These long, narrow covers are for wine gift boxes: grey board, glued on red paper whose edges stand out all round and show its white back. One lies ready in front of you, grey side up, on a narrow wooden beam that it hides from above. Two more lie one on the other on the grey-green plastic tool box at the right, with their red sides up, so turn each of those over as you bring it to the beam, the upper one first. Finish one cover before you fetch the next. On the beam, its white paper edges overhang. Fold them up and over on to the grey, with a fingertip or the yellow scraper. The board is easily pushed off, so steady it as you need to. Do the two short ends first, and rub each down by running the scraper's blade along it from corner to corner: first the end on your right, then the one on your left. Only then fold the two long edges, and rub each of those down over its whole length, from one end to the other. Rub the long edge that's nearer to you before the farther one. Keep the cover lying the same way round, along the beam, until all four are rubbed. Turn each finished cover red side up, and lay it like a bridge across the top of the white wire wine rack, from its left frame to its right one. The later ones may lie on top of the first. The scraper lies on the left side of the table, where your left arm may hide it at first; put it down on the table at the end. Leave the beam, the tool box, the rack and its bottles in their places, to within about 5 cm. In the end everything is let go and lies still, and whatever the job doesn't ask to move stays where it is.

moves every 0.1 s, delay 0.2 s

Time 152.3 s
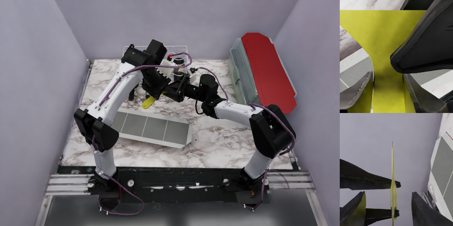C560 R491652370410505544512599512041 L484656362525593525571500429028

R492504501500498498500
R496506501
R499507501
R500508501499499498460
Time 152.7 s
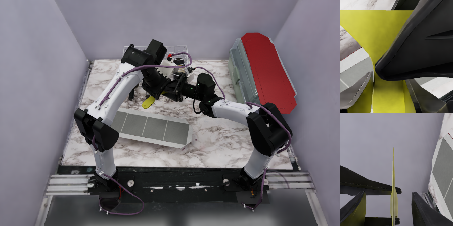C560 R489652370410504543511599513041 L484656362525593525571500429028

R501508500499499498460
R501508500499499498473
R501504500
R501504500
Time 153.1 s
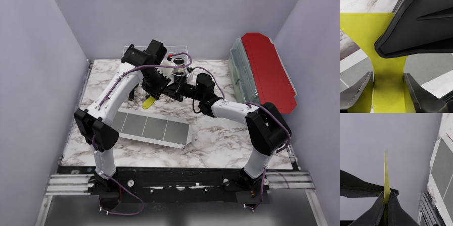C560 R488653370410505543512599512003 L484656362525594525571500429028

R501503500
R501503500
R501503500
R500503500
R500503499
R500503499
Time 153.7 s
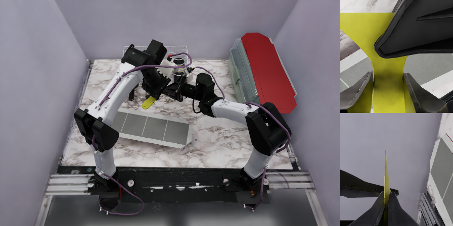C560 R488653370410505543512598513003 L484656362525594525571500429028

R500503499
R500503498
R500503498
R500503499
R500503499
R500503499
R500503499
R500503499
R500503499
R500503499
R500502500
R500503500 L501500501501500499539
R500502500 L501500501501500499539
L501500501501500499536
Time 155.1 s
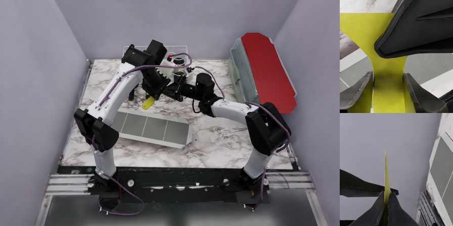C560 R488653370409506542512598513003 L484656362524594525571500429029

R501495502
R502489502502503503497 L498498500
R502488502503503503497 L498498499
R501488502503503503497 L498498499
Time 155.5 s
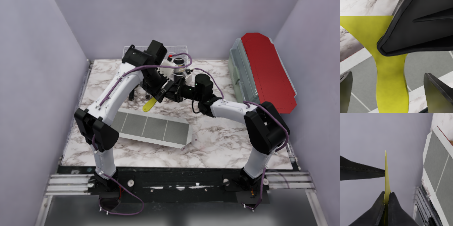C560 R488657369409510540515598510003 L484657362525593525571500429065

R502489502502502503497 L498498499
R502490502502502502497 L498497499
R502492501 L498497499501498498500
R501493499 L498497499502497495500
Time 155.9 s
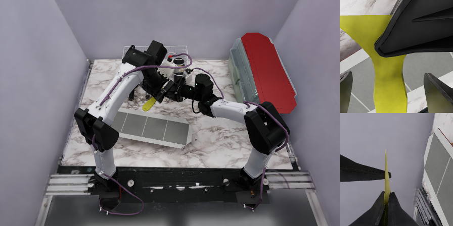C560 R488656370409508541514598512003 L484657362525594525571500429065

R501493499 L498497499504495489500
R501494499 L500496500506492483500
R500496499 L501495503507489478500
L502493507509487475500
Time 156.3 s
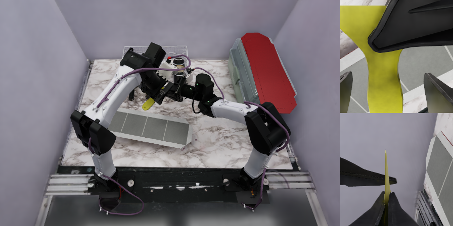C560 R488654370410507542513598512003 L483658359530592526572496430065

L505492510510487473500
L507493511510487472500
L508492512510488471505
L509491514510488471505
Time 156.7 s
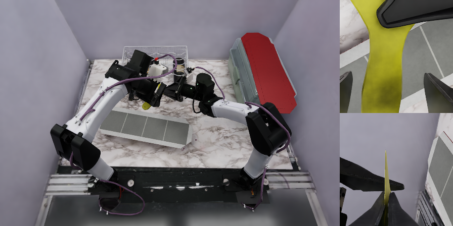C560 R488654370410506542513598513003 L481658357544582536578485439065

L509490514510488471505
L508488514511488471500
L507487513511488471500
L506486513511488470500
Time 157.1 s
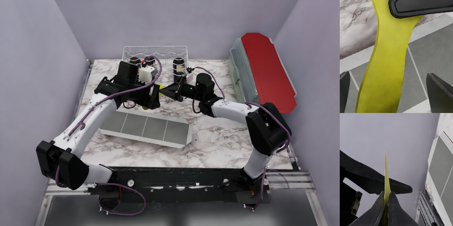C560 R488654370410506542513598513003 L481659357557567548580470448071

L506484513512488470500
L505483514512488470500
L504482513512488471500
L503480514512488471500
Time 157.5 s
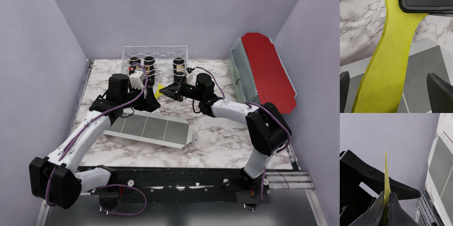C560 R488654370410506542513598513003 L481661356564548559576454455071

L502479513512487471505
L501479512512487471505
L499479512511486471500
L497478513510485471500
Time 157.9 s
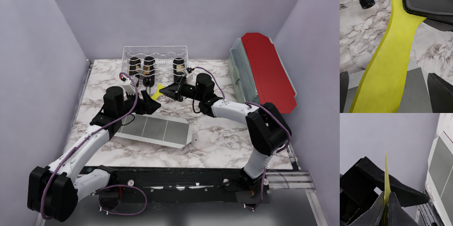C560 R488654370410506542513598513003 L482661356567528569568439459075

L498477513507485470500
L498477513504486470500
L499478512502486470500
L499483512499487470500
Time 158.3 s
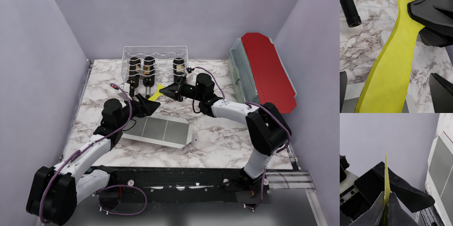C560 R488654370410507542513598512003 L481660356563510577555425465075

L499488511497487470496
L498491511496487470500
L497490510496487469495
L496489510496486469500
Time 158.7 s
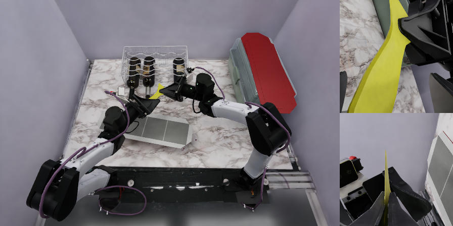C560 R488654370410507542513598512003 L482658357556498583538412473073

L494489510496486469500
L494489510496486469500
L492490510496486470500
L492491509496486471500
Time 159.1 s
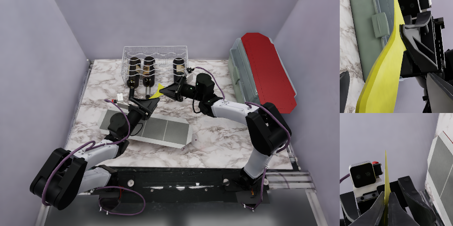C560 R488654370410507542513598512003 L483658358547491588516403482071

L492491508497488476495
L491492507498489480495
L491495507499492486500
L493498506499494491500
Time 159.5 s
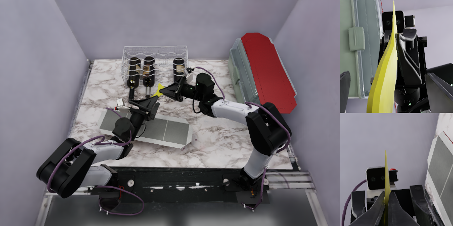C560 R488654370410507542513598512003 L483657359536486592496401487066

L495501505499495495500
L496502504499496497500
L498503504499497498500
L498503504
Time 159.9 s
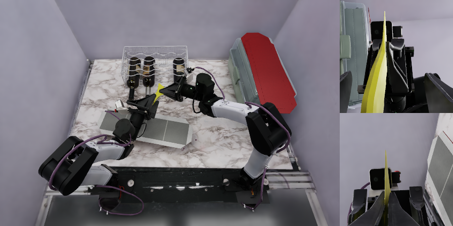C560 R488654370410507542513598512003 L482655359532484593490401487066

L499504504
L499503502
hold
hold
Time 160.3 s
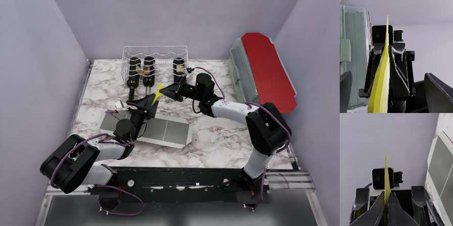C560 R488654370410507542513598512003 L481656360530485594489401488066

hold
hold
hold
L501500500500500501460
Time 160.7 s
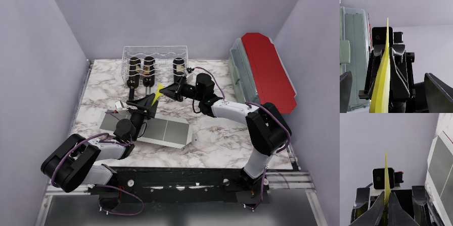C560 R488654370410507542513598512003 L481656360529484594489401487066

L501500500500500501460
L501500500500500501460
L500500501500500501472
L500500501500500501477
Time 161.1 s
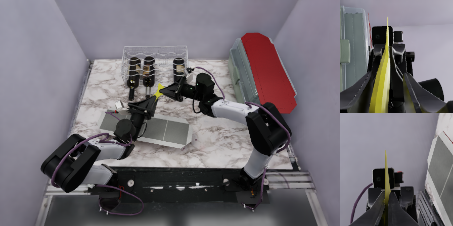C560 R488654370410507542513598512003 L481656360530484594489401487023

L500499501501500500492
L499498501501500500494
L499499501501500500494
L499499501501500500494
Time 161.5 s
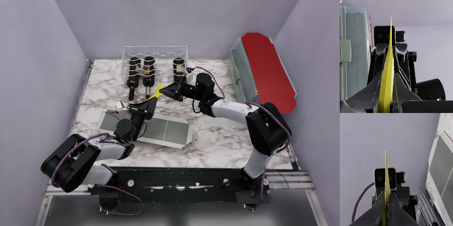C560 R488653370409506542513598512003 L481656360530485594489401488007

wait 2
R501502500500500500535
R501502500500500500535
R501502500500500500530
hold
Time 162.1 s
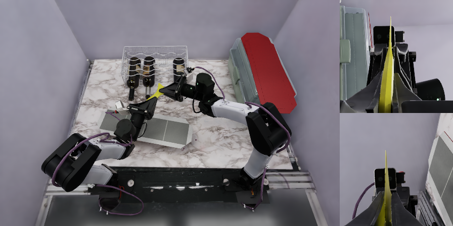C560 R488653370410506542513598512035 L481656360530484594488402487007

hold
hold
hold
hold
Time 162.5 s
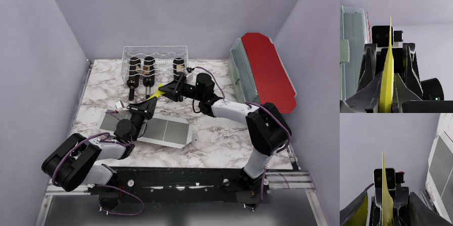C560 R488653370410506542513598513037 L481656360530484594488402487007

hold
R505501497
R510501495
R522501488
R534496483
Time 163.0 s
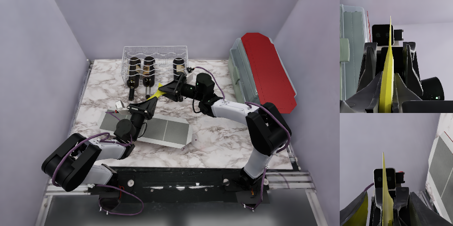C560 R489654370410507542513598512037 L482656360530484594488402487007

R542491477501499501500
R544488474502497502500 L498497501
R533489475502496502500 L497497501
R528498471500494501500 L497497500501499501494
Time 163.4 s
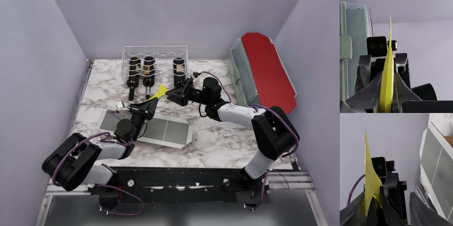C560 R500657365410509544515599509037 L482657360532485594489401488007

R527505468499493500500 L498498499502501502494
R529510464498492500500 L499498499502502503494
R530511464498492500500 L500498497504505506494
R529510463498491501500 L503497494506509509494
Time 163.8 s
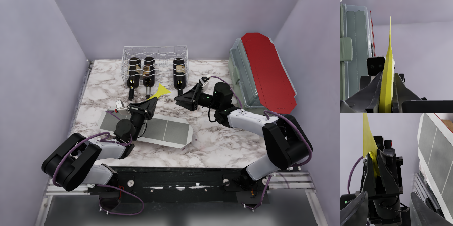C560 R509660358409511540515599506037 L481657361530485594491401487007

R529512462497490501500 L505497492507512511494
R520506470499491501500 L507497491507511509494
R520507469499491501500 L509497489507513509494
R521509467499491500500 L509498488508515510494
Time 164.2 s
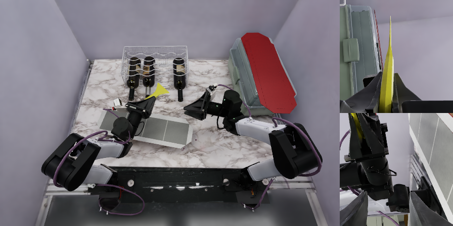C560 R518665349407513535515599502037 L480657361536484592497401483007

R528515462497491500500 L507499488508516512494
R521510470497492500500 L508499489507513510494
R519514469496491500500 L510499487507515511494
R519519467495491499500 L511498486509516512494
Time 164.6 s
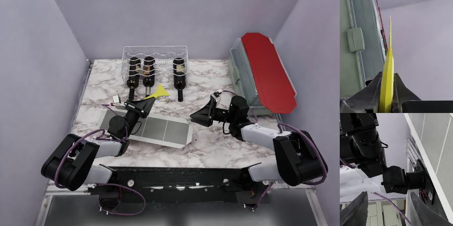C560 R525669341406513530515599502037 L479657360545482587504402478007

R522524465493491499500 L508497488509516513494
R519531469494492499500 L508496488511518515494
R512536474495492500500 L510495487512520517494
R507530480496493500500 L510494489510517514494
